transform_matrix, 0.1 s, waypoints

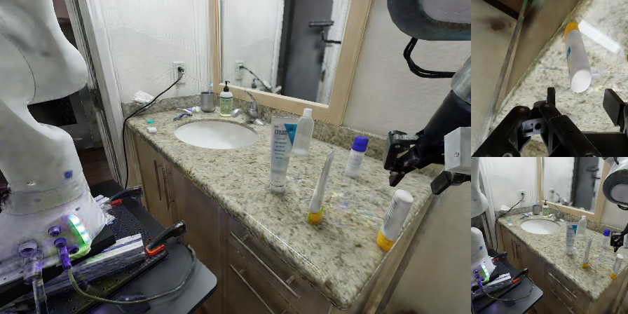R 397 -526 142, 39 18 -91, -41 91 1, 56. Camera -22 -512 330, 66 60 -44, 68 -73 2
matrix: -0.829 -0.406 0.386 0.397 -0.365 0.914 0.176 -0.526 -0.424 0.005 -0.906 0.142; gripper: 0.056

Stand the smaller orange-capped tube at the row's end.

matrix: -0.830 -0.404 0.385 0.395 -0.366 0.915 0.172 -0.523 -0.422 0.002 -0.907 0.098
